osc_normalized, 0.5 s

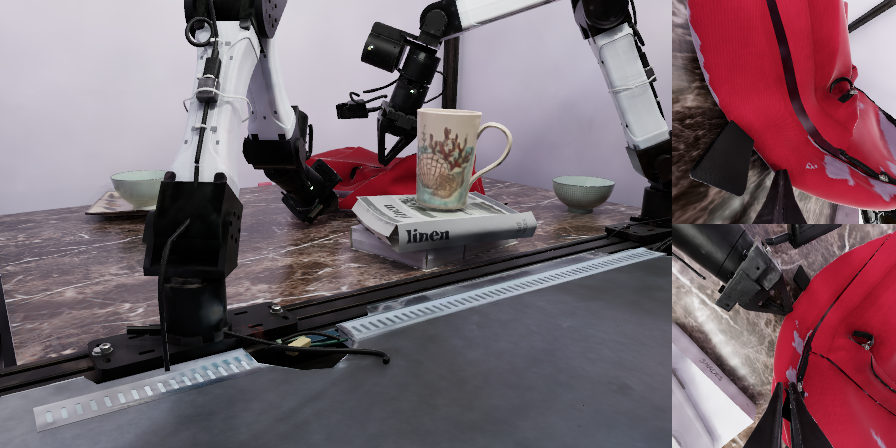R 324 -61 115, 26 24 -94, 87 -47 12, 8. L 381 15 21, 38 -75 -54, -25 -64 72, 0. Camera -552 563 269, 83 -49 -25, -51 -86 -1

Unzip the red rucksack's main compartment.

[0.116, 0.139, -0.151, 0.052, 0.053, -0.267, 1.00, 0.000, 0.005, -0.002, 0.010, -0.007, 0.001, 1.00]
